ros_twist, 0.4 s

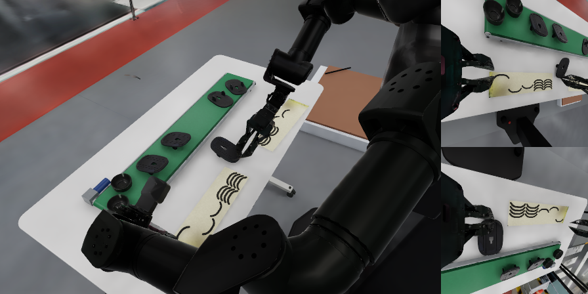R 387 -20 24, 30 45 -84, 95 -5 32, 4. L 424 368 49, -1 -48 -88, -100 3 0, 19. Camera 113 645 799, 33 -62 -72, -88 -47 0

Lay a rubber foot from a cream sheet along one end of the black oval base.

right_twist: {linear: {x: 0.009, y: 0.003, z: 0.003}, angular: {x: 0.01, y: 0.01, z: -0.01}}
right_gripper: {position: 0.016}
left_twist: {linear: {x: 0.000, y: 0.000, z: 0.000}, angular: {x: 0.00, y: 0.00, z: 0.00}}
left_gripper: {position: 0.019}
